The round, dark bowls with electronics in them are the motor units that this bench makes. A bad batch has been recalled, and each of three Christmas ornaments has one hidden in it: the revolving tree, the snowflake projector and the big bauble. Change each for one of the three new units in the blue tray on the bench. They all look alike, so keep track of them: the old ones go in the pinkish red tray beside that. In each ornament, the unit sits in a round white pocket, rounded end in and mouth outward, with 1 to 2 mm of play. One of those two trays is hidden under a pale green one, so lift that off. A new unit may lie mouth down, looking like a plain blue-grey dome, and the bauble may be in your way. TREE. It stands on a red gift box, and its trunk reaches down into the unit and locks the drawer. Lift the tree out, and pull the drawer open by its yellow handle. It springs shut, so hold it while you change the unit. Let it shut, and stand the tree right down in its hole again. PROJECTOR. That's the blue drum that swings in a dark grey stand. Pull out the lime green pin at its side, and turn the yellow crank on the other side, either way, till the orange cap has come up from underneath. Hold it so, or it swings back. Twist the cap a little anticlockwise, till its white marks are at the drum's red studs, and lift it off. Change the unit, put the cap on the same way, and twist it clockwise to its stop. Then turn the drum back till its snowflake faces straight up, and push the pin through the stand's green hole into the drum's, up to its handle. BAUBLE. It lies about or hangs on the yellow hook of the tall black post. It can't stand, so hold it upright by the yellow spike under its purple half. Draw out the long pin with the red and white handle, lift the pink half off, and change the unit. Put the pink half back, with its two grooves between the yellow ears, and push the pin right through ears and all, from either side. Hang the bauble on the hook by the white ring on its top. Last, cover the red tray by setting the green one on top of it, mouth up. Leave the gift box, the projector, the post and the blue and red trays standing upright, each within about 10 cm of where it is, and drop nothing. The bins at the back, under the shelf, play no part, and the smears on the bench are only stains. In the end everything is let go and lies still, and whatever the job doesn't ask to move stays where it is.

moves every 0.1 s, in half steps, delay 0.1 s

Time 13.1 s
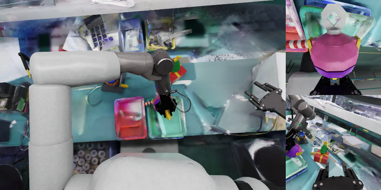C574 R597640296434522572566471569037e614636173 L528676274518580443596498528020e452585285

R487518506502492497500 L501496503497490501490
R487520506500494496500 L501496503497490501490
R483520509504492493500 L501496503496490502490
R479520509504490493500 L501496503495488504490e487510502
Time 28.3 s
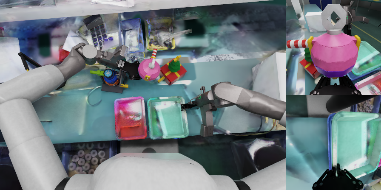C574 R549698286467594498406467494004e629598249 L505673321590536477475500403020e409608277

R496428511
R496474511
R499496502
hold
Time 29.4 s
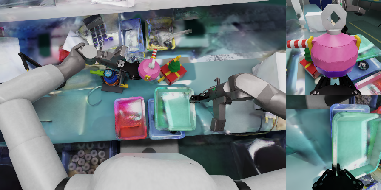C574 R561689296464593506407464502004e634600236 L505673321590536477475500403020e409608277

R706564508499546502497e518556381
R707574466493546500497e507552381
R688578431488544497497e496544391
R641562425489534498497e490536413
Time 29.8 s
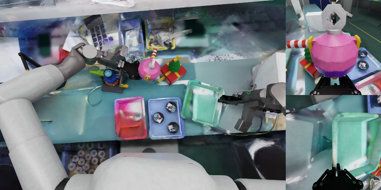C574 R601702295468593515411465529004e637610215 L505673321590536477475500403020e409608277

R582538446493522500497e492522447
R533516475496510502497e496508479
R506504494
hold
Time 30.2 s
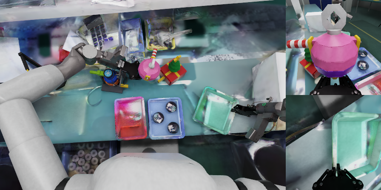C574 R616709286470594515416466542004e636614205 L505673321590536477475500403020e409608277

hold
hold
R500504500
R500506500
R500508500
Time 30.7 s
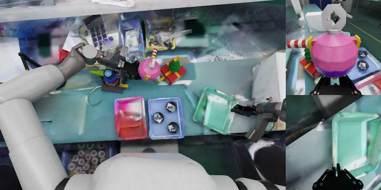C574 R616709286469594515416466542004e636614205 L505673321590536477475500403020e409608277

R500508500
R500508500
R502508501
R502508501
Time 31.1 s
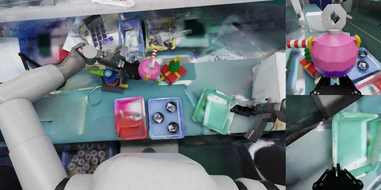C574 R616711286469594516416466542004e636614205 L505673321590536477475500403020e409608277

R500508500
R500508500
R501508498
R501508498
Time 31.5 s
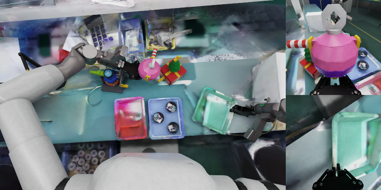C574 R616712286469594516416466542004e636613206 L505673321590536477475500403020e409608277

R500508500
R500506500
R501504498498500499527
R501502498500500500527
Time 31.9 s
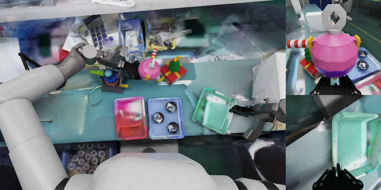C574 R616713286469594515416466542006e636613207 L505673321590536477475500403020e409608277

R501502498501500498521
R501502498499500497506
hold
hold
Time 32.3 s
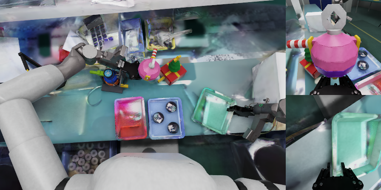C574 R616713286470594515416467542030e636613207 L505673321590536477475500403020e409608277

hold
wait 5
R509472496
R519444490
R504414505
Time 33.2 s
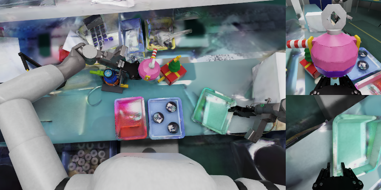C574 R617710285471595514415468542030e636614205 L505673321590536477475500403020e409608277

R485396514
R460398525513506510506
R447408532522514518506
R469450517515512511500
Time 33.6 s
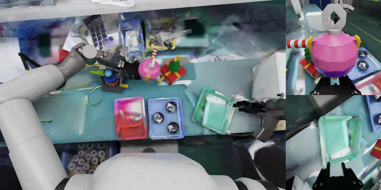C574 R612690288467592521419461543033e634615198 L505673321590536477475500403020e409608277

R492486502505504503500
hold
hold
hold
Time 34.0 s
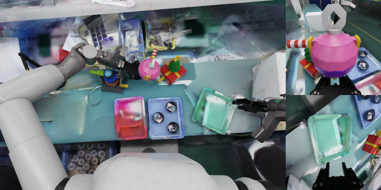C574 R609686289465590526422456544035e633616195 L505673321590536477475500403020e409608277

hold
R499500502e501502503
R494500506501502503500e499506502
R489502512503504506500e497512501
R482502519507506508500e496520500
R475502527507508511500e496528500
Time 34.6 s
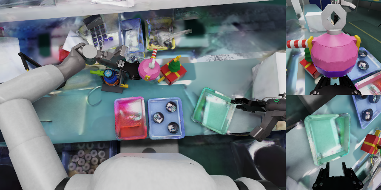C574 R608687291462588528424453545035e633618195 L505673321590536477475500403020e409608277

R465500533510510515500e494534503
R455498541511510518500e493540505
R448496546512508519500e491546511
R437490556516508521500e488548516
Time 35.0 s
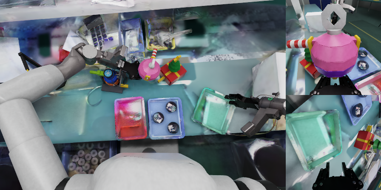C574 R600688297455582536433443547035e631625196 L505673321590536477475500403020e409608277

R428486560515508522500e487552522
R417480563514506524500e486554531
R409470570515502525500e487554539
R400462572518500524500e485552547
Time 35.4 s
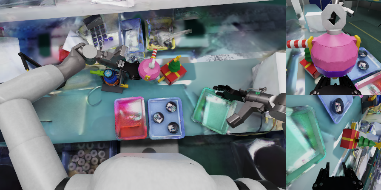C574 R585685309445570546445429544035e629635201 L505673321590536477475500403020e409608277

R396454571518500524500e483548553
R389446567516496523500e484542560
R385440563517492522500e484538567
R385434558517492519500e482530571
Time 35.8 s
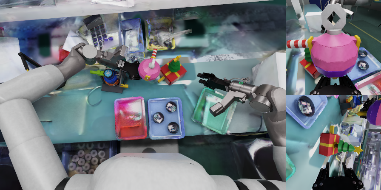C574 R564677323434554552458416535035e626644211 L505673321590536477475500403020e409608277

R388432550516490516500e484524572
R390428542517488515500e484516572
R397430535516490512500e485508570
R403434527516490509500e485502565
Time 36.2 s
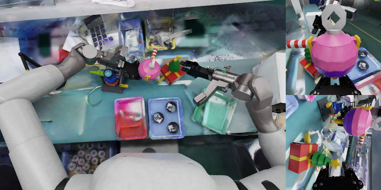C574 R541665332425541553467409523035e623648225 L505673321590536477475500403020e409608277

R411438518515488506500e486498564
R423446513511490504500e487494557
R435454508510492503500e490492550
R449462505508492502500e491492539
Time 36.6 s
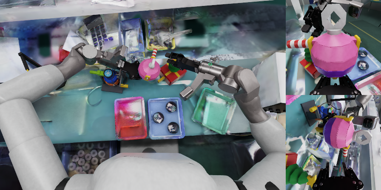C574 R524654335420533551470406513035e620648236 L505673321590536477475500403020e409608277

R463472504506494501500e493494528
R479482504e497496517
R492492502e499498506
hold
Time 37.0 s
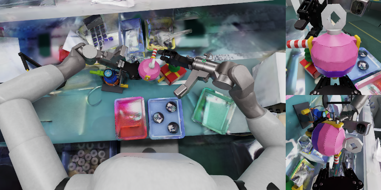C574 R518649336418530549470405509035e619647241 L505673321590536477475500403020e409608277

hold
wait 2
R494502503
R490502506502498501500
R489502507
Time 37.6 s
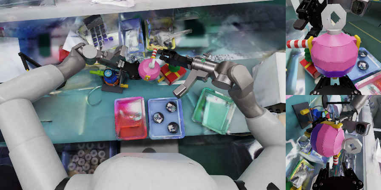C574 R517649336418530549470405509035e618647242 L505673321590536477475500403020e409608277

R493502508
R493502508
R493504508
R493504505
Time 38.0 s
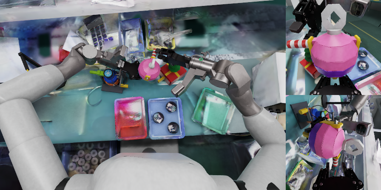C574 R515649337418529548471405508035e617648243 L505673321590536477475500403020e409608277

R493504505
R494504506
R495502504
R497502505
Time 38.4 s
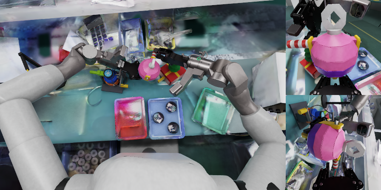C574 R513650338417529548471405508035e615649244 L505673321590536477475500403020e409608277

R497504505
R494504506
R495504504
R495502504
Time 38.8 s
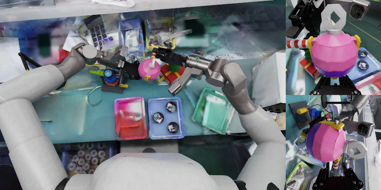C574 R512650339418529548471405508035e614650245 L505673321590536477475500403020e409608277

R495504504
R494504506
R496504507
R497502505
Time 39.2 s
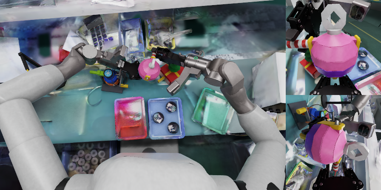C574 R511651340417529548471405508035e613650246 L505673321590536477475500403020e409608277

R499502502501500498465
R502502501501500498465
R502500501500500500477
R502500501500500500484
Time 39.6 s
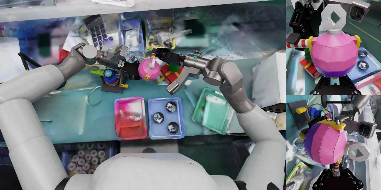C574 R511651340418530548470405508017e613650247 L505673321590536477475500403020e409608277

R502500501500500500484
R502500501500500500484
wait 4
R502500513
R505500524
R506500529
R506500529
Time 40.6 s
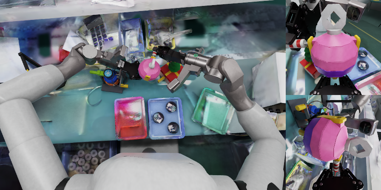C574 R512651342418530548470405508017e612650248 L505673321590536477475500403020e409608277

R505500524
R505500524
R506500526
R505500531
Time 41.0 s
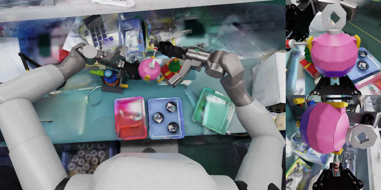C574 R513651348418530548470405508017e610650251 L505673321590536477475500403020e409608277

R505500531
R504500525
R505500524
R506500526
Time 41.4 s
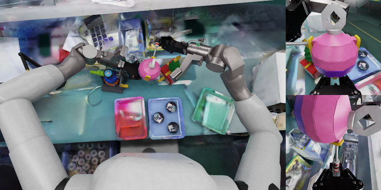C574 R515651354418530548470405508017e608649255 L505673321590536477475500403020e409608277

R506500529
R506500529
R504500525
R504500525
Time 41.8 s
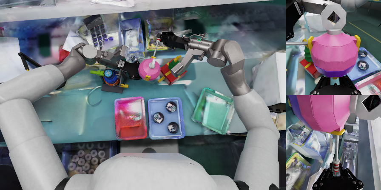C574 R516651359418530548470405508017e606648258 L505673321590536477475500403020e409608277

R503500527
R505500528
R505500528
R504500525
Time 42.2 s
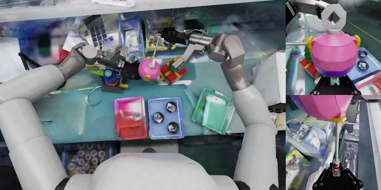C574 R517651365418530548470405508017e604647261 L505673321590536477475500403020e409608277

R513498517503500495490
R523498509508500491490
R529498505508500491490
R528500504508500491490
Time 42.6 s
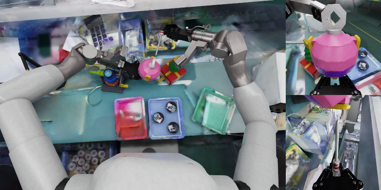C574 R521651368419531549467406505017e604645263 L505673321590536477475500403020e409608277

R528498507509500489490
R525498505507500492490
R524498498505500491490
R525504489503502490490
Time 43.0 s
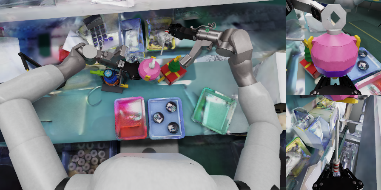C574 R526650368421534551461408500017e606643262 L505673321590536477475500403020e409608277

R525502485506502490490
R525506485504500489490
R527506486503500490490
R527506486503500490490
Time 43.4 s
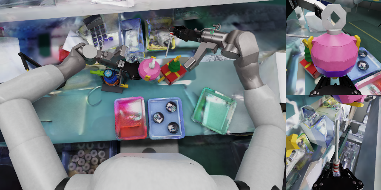C574 R531650366424538552454411497017e610642259 L505673321590536477475500403020e409608277

R527508486504500489490
R518506489504500493490
R517508487502502492490
R519512483502502489490
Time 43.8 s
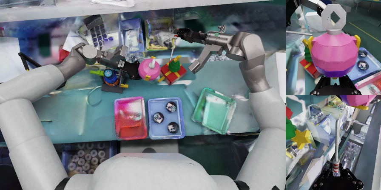C574 R536651363426541554449414495017e614641256 L505673321590536477475500403020e409608277

R523510481502500489490
R523512481503500490490
R523512481503502490490
R521512480502502489490
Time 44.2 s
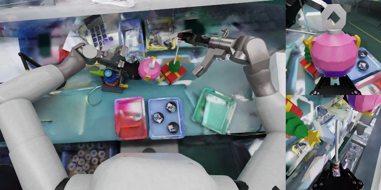C574 R540653360429545555443418493017e617640252 L505673321590536477475500403020e409608277

R523512481502500489490
R521510484501500491490
R517514482501500491490
R517516480502500489490
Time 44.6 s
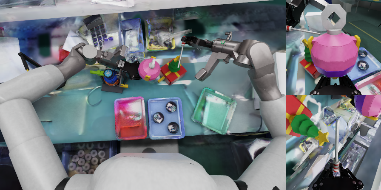C574 R544655356433549556438422493017e621638249 L505673321590536477475500403020e409608277

R518518481502502489490
R518516481500502488490
R519516479500500488490
R518516478502500489490
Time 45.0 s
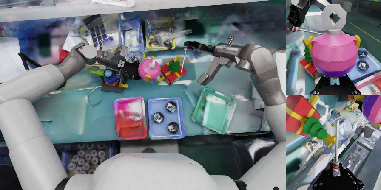C574 R548657353437553556432427493017e624636245 L505673321590536477475500403020e409608277

R519518479502502489490
R515514483500502493490
R512516484499500490490
R513518482499500490490
